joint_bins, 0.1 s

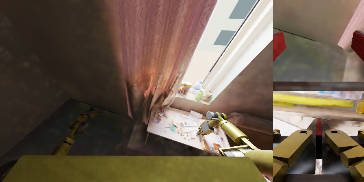R joints -77 68 -98 55 26 -68 -85, 402 -654 17, 1 1 -100, -98 21 -1, 0. L joints -80 -91 106 -101 19 44 -22, 575 408 188, 76 -2 -65, 0 -100 2, 83. Torso joints 402. Base. Camera 58 0 973, 71 0 -70, 0 -100 1

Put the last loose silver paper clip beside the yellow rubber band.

127 127 127 131 128 127 126 0 128 128 128 128 128 128 128 255 128 128 128 128
